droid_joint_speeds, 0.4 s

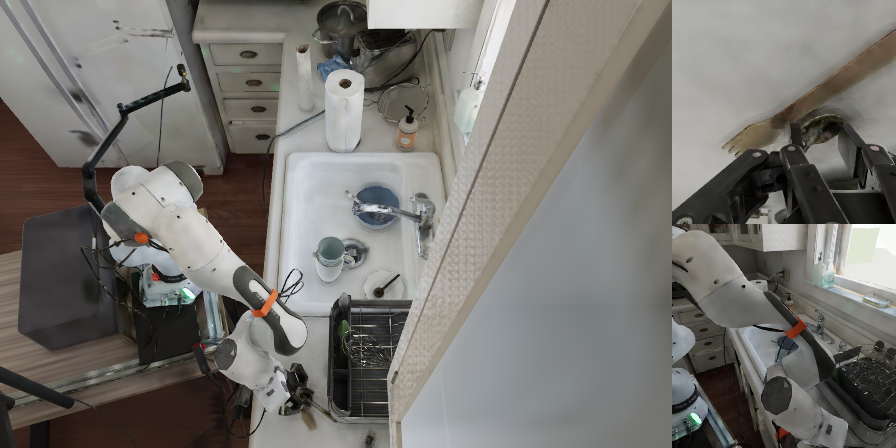R joints -61 13 2 -135 70 165 -94, 285 -507 17, 44 -25 -86, 50 86 0, 28. Camera 282 -795 1399, 15 49 -86, 96 -29 0

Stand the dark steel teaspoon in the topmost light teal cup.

[-0.03, -0.14, -0.02, -0.16, 0.04, -0.02, -0.09, 1.00]
